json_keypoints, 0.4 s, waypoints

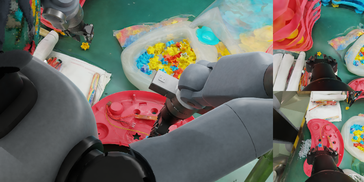R 334 -63 42, -12 32 -94, 98 21 -5, 29. L 490 286 45, 32 10 -94, 31 -95 0, 33. Camera -171 -357 1126, 46 31 -83, 56 -83 0
{"right": {"points": [348.3, -101.2, 155.1, 310.2, -68.0, 43.6, 358.2, -57.8, 41.0]}, "left": {"points": [452.0, 273.5, 157.9, 498.6, 260.7, 44.9, 482.3, 310.9, 44.9]}}

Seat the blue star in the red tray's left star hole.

{"right": {"points": [344.1, -101.9, 153.0, 306.0, -68.5, 41.6, 353.5, -58.5, 39.0]}, "left": {"points": [452.6, 274.0, 157.8, 499.3, 260.7, 44.8, 482.8, 311.9, 44.8]}}
